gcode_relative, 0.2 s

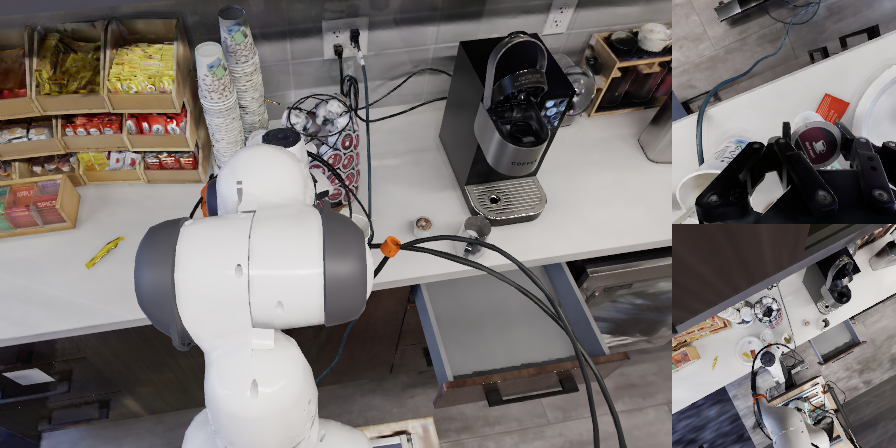R 469 -37 125, -2 1 -100, 34 94 0, 45. Camera -147 -64 1078, 58 -6 -81, -12 -99 -1

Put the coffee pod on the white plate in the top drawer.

G91 G1 X-12.3 Y-19.1 Z-2.3 A0.0 B0.0 C0.0 S4.7
